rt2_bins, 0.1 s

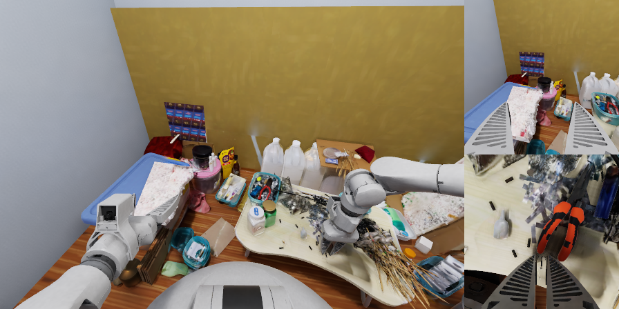R 395 -326 16, -1 0 -100, -11 -99 0, 18. L 406 250 286, 94 1 -35, 1 -100 0, 118. Base. Camera 39 23 713, 81 1 -59, 1 -100 0

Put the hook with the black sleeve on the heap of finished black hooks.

0 128 127 128 128 128 128 228 128 128 128 128 128 128 4 128 128 128
